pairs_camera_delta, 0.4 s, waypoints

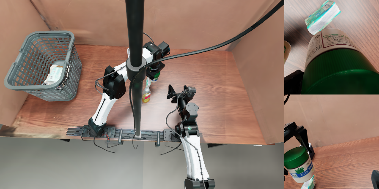R 208 -44 780, -13 -88 45, 94 3 33, 99. L 84 -132 865, 13 32 94, 65 -75 16, 72. Camera 880, 2 -45 -89

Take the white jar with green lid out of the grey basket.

R: position x=+0 y=+0 z=+0 rotation rx=+0.1 ry=+0.0 rz=+0.0 grip=+1 | L: position x=+51 y=+22 z=+45 rotation rx=-2.2 ry=+2.8 rz=+2.8 grip=-6
